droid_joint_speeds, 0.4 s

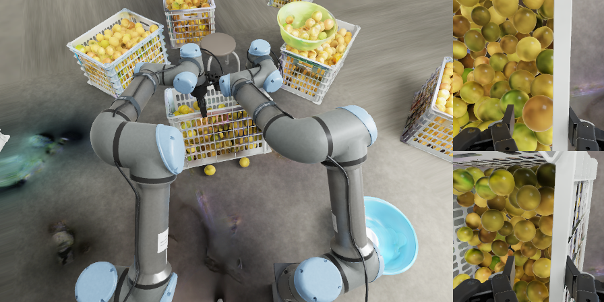R joints -71 -132 -68 -67 95 96, 764 -153 400, 4 10 -99, -98 -21 -6, 50. L joints -98 -134 -62 -78 83 69, 721 40 388, -10 -11 -99, -97 -21 12, 51. Camera -92 -36 1331, 54 -2 -84, -2 -100 1

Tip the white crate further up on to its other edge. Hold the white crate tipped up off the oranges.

[0.00, -0.02, 0.06, -0.04, 0.00, 0.00, 0.43, 0.01, -0.05, 0.10, -0.09, 0.00, 0.01, 0.43]
